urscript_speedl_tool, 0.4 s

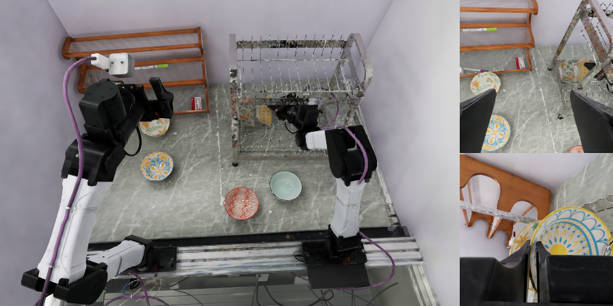R 143 827 711, -49 9 87, 43 89 15, 7. L -195 525 473, 17 19 97, 98 -17 -13, 90. Camera 973, -1 86 50, 100 1 0

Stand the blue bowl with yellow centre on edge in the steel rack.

speedl(in_tool([-0.001, 0.001, 0.000, 0.00, 0.00, -0.01]), a=5) # right
rq_move(255) # right
speedl(in_tool([0.000, 0.000, 0.000, 0.00, 0.00, 0.00]), a=5) # left
rq_move(1) # left
